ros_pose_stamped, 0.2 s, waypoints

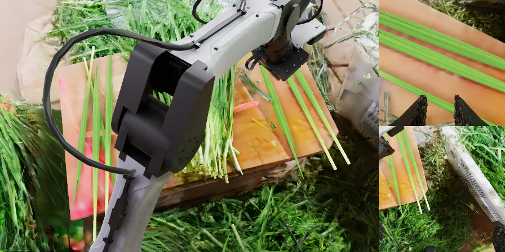R 270 -248 309, 46 2 -89, 3 -100 0, 94. L 431 -85 59, 21 -21 -95, -76 -65 -2, 26. Camera -7 16 688, 43 12 -89, 5 -99 -10
right_pose: {position: {x: 0.2696, y: -0.2481, z: 0.3090}, orientation: {x: -0.971, y: -0.014, z: -0.237, w: 0.006}}
right_gripper: {position: 0.0940}
left_pose: {position: {x: 0.4312, y: -0.0855, z: 0.0590}, orientation: {x: 0.897, y: -0.415, z: 0.142, w: 0.053}}
left_gripper: {position: 0.0256}

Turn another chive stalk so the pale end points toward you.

right_pose: {position: {x: 0.2696, y: -0.2481, z: 0.3092}, orientation: {x: -0.971, y: -0.014, z: -0.237, w: 0.006}}
left_pose: {position: {x: 0.4566, y: -0.0776, z: 0.0876}, orientation: {x: 0.934, y: -0.287, z: 0.207, w: 0.039}}
left_gripper: {position: 0.0259}
